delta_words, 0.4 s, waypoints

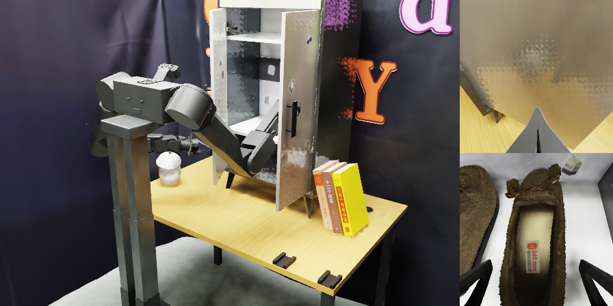R 301 561 1892, 45 67 59, 80 0 -60, 99. L -101 673 1898, 94 26 23, 24 0 -97, 0. Camera 952, 0 34 94, 100 0 0

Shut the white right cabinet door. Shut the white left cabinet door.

R left 23 up 45 near 29 tipaway 7 tipright 6 open 1 L right 1 tipaway 0
